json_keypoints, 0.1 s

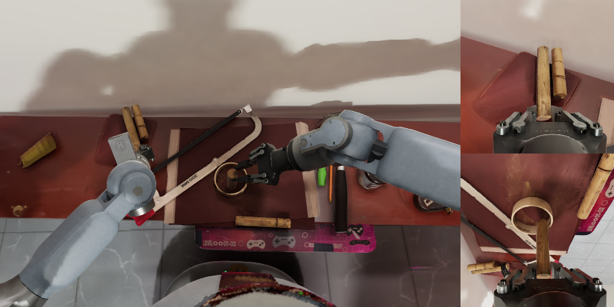R 343 17 141, -7 70 -71, -99 -11 -2, 22. L 441 287 18, 54 22 -82, 38 -92 0, 23. Camera 109 20 993, 32 1 -95, 4 -100 0
{"right": {"points": [350.8, -67.6, 225.9, 363.8, 19.1, 141.3, 321.8, 14.4, 140.6]}, "left": {"points": [376.7, 261.1, 116.3, 449.2, 267.3, 18.4, 432.7, 307.4, 18.3]}}

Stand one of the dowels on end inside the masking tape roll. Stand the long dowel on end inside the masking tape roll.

{"right": {"points": [349.4, -67.4, 218.0, 351.0, 18.0, 133.2, 331.1, 15.8, 132.9]}, "left": {"points": [376.7, 261.1, 116.3, 444.8, 278.1, 18.4, 437.2, 296.6, 18.4]}}
